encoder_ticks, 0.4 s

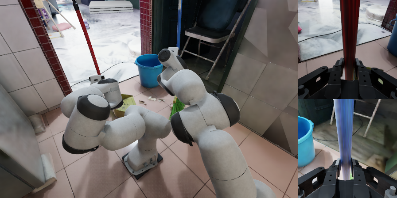R joints 94 40 -44 -78 -17 151 4, 455 478 401, 75 32 -58, 46 -88 10, 20. L joints 20 -58 74 -160 -42 198 50, -12 769 281, 43 78 -46, 88 -47 3, 22. Camera -304 -142 917, 48 59 -65, 78 -63 0
3119,2499,1544,1162,1851,3763,2095,20,2278,1384,2884,233,1569,4298,2615,22

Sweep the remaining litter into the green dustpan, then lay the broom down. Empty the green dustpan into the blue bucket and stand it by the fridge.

3050,2597,1636,1364,1920,3736,2090,0,2284,1385,2881,233,1564,4295,2619,0
